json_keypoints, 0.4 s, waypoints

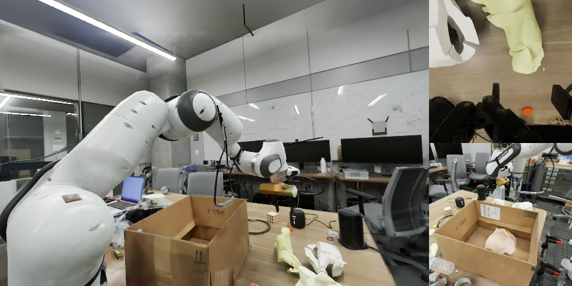R 761 -171 225, 30 -4 -95, -1 100 -4, 60. Camera -91 -386 538, 82 57 3, 57 -82 -6
{"arm": {"points": [724.7, -166.4, 339.1, 761.5, -210.5, 226.5, 760.5, -130.8, 223.2]}}

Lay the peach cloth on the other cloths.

{"arm": {"points": [647.2, -45.7, 412.8, 677.5, -74.0, 294.8, 643.0, -13.0, 292.2]}}
